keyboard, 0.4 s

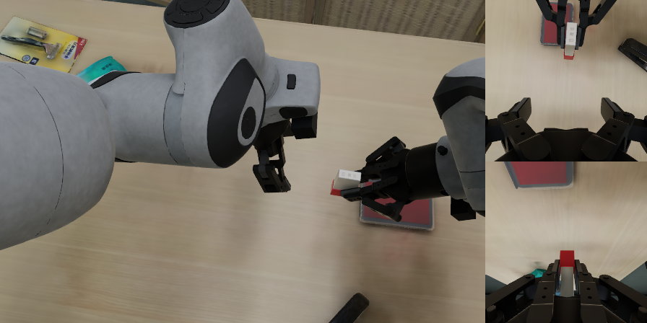R 174 765 333, -69 71 13, -18 0 -98, 16. L 63 710 353, 33 94 -5, -10 -1 -99, 80. Camera 893, 0 90 44, 100 0 0

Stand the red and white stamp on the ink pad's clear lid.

R> d42 w5 x16 L> a39 f9 w20 q4 j2
